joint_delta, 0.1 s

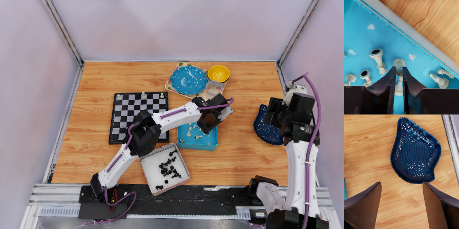R joints -15 52 56 -44 0 0, 254 -369 221, 73 -18 -65, -24 -97 0, 60. L joints -56 137 117 -48 0 1, 289 -127 36, 20 -31 -93, -84 -55 0, 9. Camera -169 11 958, 51 2 -86, 2 -100 -2

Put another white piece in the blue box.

L502494504495503501517
